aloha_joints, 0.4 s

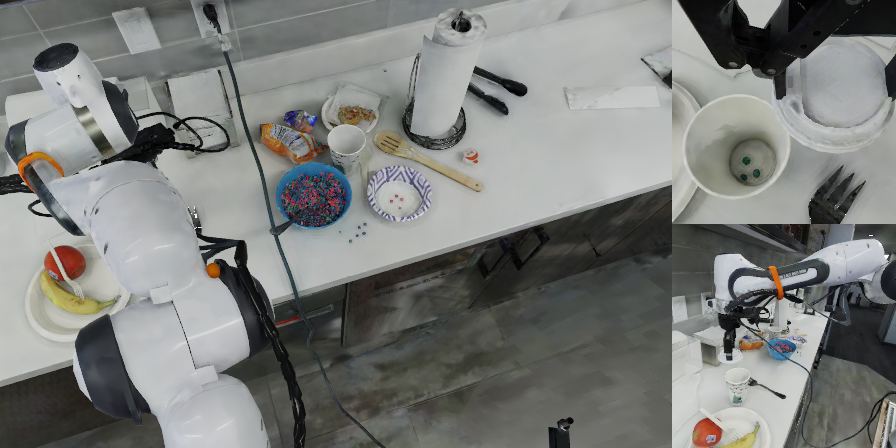R joints 7 34 25 -77 -16 109 -15, 650 301 159, 1 -2 -100, 73 -68 2, 70. Camera 101 -113 1037, 45 0 -89, 1 -100 0
[0.121, 0.598, 0.438, -1.350, -0.281, 1.898, -0.254, 0.79]

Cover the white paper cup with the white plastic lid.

[0.099, 0.454, 0.470, -1.577, -0.223, 1.986, -0.214, 0.67]
